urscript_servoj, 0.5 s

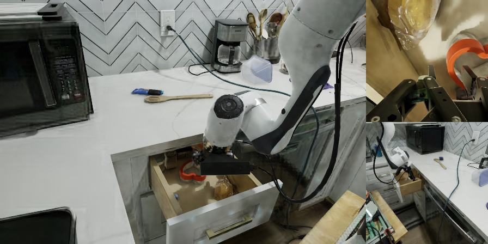R joints 10 15 1 -142 -73 162 115, 484 95 -116, 32 -24 -92, 57 82 -1, 41. Camera 43 584 465, 66 -54 -53, -61 -79 4
servoj([0.1789, 0.2638, 0.0160, -2.4779, -1.2725, 2.8219, 2.0034])
rq_move(136)

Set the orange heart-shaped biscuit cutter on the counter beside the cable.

servoj([0.2024, 0.4191, -0.0353, -2.3669, -1.4537, 2.8679, 2.1763])
rq_move(138)
